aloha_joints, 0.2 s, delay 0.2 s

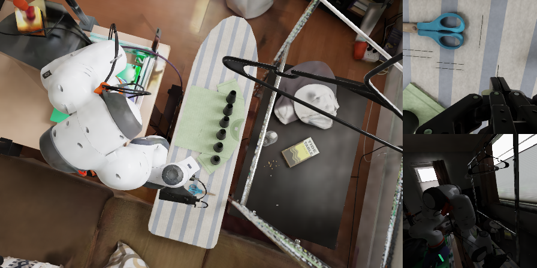R joints -47 38 4 -140 -53 179 -90, 349 -229 200, 2 0 -100, -99 -13 -2, 1. Camera 435 -202 1425, -5 15 -99, 95 30 0
[-0.822, 0.664, 0.070, -2.451, -0.919, 3.117, -1.568, 0.01]

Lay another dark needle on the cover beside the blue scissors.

[-0.950, 0.730, 0.160, -2.336, -0.837, 3.016, -1.662, 0.00]
